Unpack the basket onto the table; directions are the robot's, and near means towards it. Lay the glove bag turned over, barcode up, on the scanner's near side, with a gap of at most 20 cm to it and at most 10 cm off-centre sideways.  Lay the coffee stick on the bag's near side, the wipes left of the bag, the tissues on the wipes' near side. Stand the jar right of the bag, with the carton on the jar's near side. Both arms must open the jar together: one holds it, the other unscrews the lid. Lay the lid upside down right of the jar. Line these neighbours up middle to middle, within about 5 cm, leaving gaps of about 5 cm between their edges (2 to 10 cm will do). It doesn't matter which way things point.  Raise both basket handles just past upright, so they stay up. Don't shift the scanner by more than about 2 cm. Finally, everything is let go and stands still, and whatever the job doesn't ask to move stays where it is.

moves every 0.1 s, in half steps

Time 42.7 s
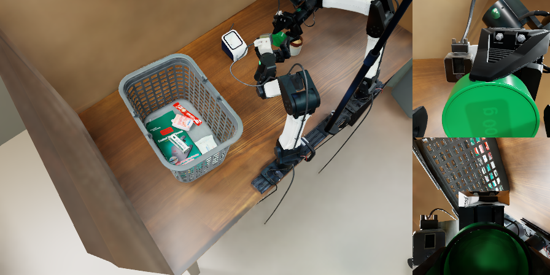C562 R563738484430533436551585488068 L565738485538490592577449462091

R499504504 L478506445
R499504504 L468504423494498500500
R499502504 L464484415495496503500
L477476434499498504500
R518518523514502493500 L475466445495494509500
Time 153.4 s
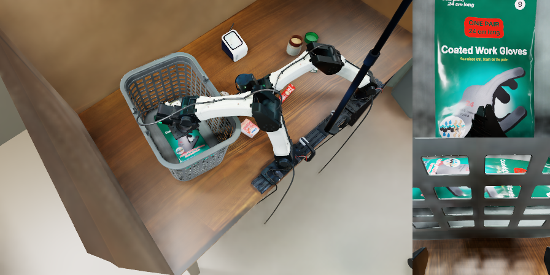C562 R500784419418534454451501587100 L468772398482593533586498552000

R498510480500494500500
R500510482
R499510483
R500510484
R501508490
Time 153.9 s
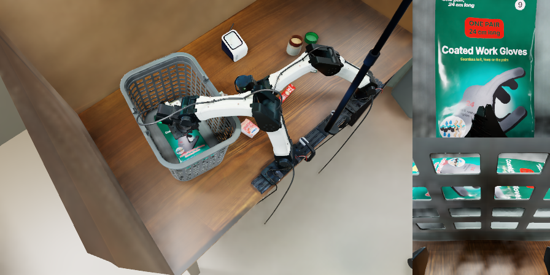C562 R500785417419534452450501586100 L468772398482593533586498552000

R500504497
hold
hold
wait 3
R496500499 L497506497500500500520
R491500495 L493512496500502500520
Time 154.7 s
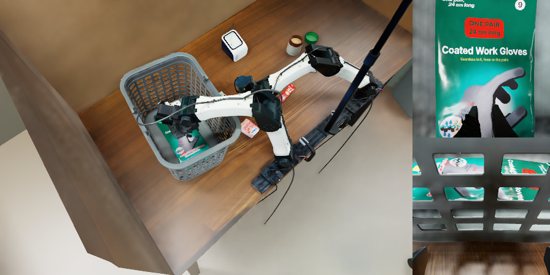C562 R500785416419534452449501586100 L468772398482593533586498552010

R490502494 L488518495500502500530
R489502491 L485522496500502500521
R489504491 L483522496500502503530
R489502491 L481518495500502503521
R488502493 L484518494500502503529
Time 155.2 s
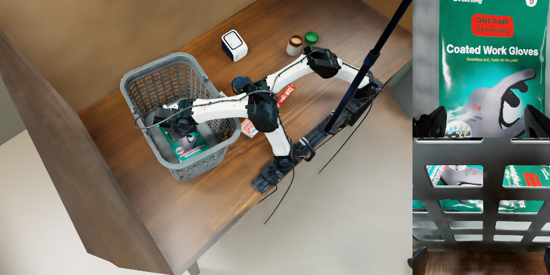C562 R497785415419534451448501586100 L466775397483593533585497552066

R490502494 L485518496500504503521
R491504495 L487516497500504503509
R495504496 L488516498500504503521
R498504499 L487516497500504503520
L487514497502504501509
